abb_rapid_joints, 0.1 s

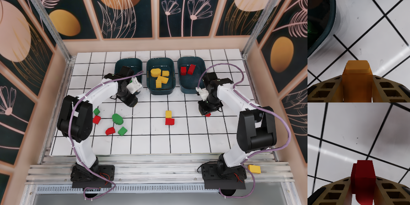R joints 12 93 63 -58 -1 -11, 281 -252 78, 4 2 -100, 36 -93 0, 22. L joints -23 107 77 -48 4 17, 353 137 75, 18 -15 -97, -67 -74 0, 30. Camera -162 -2 956, 50 2 -87, -1 -100 -2
T_ROB_R: MoveAbsJ [11.6,92.6,63.3,-58.1,-0.7,-10.6], vmax, fine, tool0;
T_ROB_R: g_MoveTo 22.1;
T_ROB_L: MoveAbsJ [-23.4,106.6,77.2,-47.9,4.1,17.5], vmax, fine, tool0;
T_ROB_L: g_MoveTo 29.7;

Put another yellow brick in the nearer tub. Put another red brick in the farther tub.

T_ROB_R: MoveAbsJ [12.2,95.9,69.4,-63.0,0.0,-9.6], vmax, fine, tool0;
T_ROB_R: g_MoveTo 0.0;
T_ROB_L: MoveAbsJ [-23.7,109.2,84.3,-52.9,3.5,16.6], vmax, fine, tool0;
T_ROB_L: g_MoveTo 0.0;
